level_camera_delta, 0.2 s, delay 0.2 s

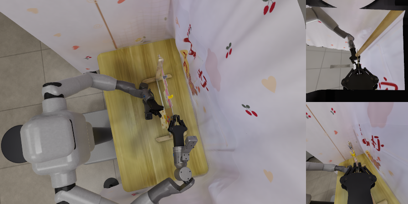R 112 967 49, -6 19 98, 97 26 1, 11. L 46 1114 63, 44 -59 -68, 88 44 19, 2. Camera 1446, 0 99 12, 100 0 0

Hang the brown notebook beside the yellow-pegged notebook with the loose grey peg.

R500506499499500501489 L500496500500500500498
